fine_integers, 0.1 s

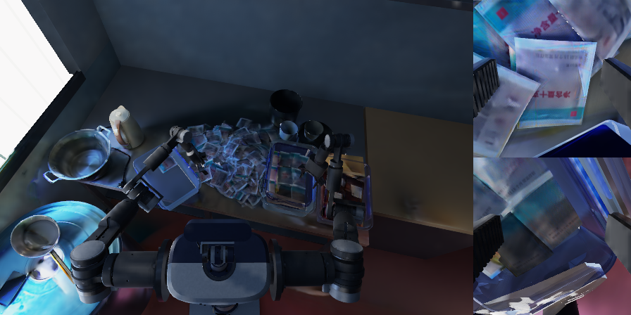R 452 -419 205, -7 2 -100, -73 -69 3, 74. L 601 113 71, -9 -35 -93, -95 -26 19, 73. Camera -128 -27 1410, 51 -3 -86, -1 -100 2
45227,-41937,20539,28772,-12407,-1068,7370,60123,11306,7093,22495,-16515,1982,7289

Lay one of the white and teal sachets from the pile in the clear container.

45139,-42132,20458,28755,-12414,-1098,7370,60027,11192,6857,22482,-16526,1994,7456
